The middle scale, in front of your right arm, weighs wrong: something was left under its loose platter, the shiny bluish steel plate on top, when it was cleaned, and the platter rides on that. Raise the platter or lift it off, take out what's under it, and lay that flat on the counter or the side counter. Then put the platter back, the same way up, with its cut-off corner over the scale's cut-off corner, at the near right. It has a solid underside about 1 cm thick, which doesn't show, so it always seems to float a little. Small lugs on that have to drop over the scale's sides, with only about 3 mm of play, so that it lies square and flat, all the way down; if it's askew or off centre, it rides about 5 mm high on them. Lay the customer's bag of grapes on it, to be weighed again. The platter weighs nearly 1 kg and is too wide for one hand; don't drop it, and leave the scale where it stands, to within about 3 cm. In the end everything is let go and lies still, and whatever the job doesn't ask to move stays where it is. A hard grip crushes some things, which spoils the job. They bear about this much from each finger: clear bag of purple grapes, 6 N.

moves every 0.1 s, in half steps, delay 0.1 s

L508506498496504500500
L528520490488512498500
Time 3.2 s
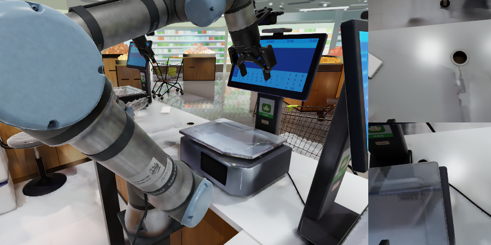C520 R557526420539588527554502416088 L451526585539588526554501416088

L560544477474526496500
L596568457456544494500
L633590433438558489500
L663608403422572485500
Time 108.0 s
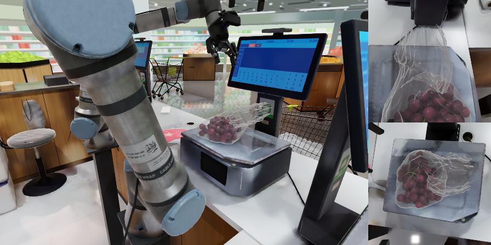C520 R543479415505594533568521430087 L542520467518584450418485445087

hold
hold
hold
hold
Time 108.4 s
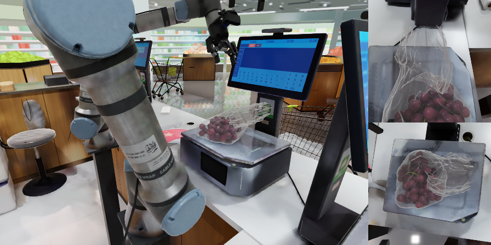C520 R543479415505594533568521430087 L542519467519584450417486445087

hold
hold
hold
hold
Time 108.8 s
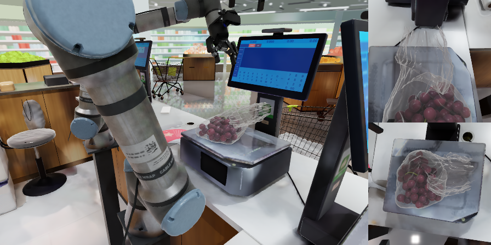C520 R543479415505594533568521430087 L542519467519584450417486445087

hold
hold
hold
hold
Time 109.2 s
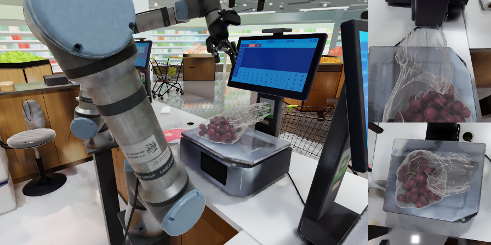C520 R543479415505594533568521430087 L542519467519584450417486445087

hold
hold
hold
hold
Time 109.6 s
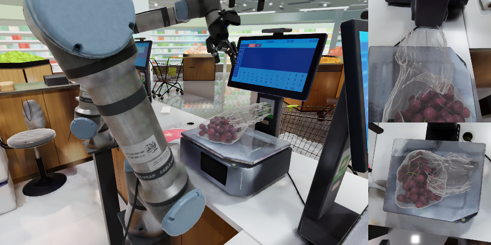C520 R543479415505594533568521430087 L542519467519584450417486445087

done
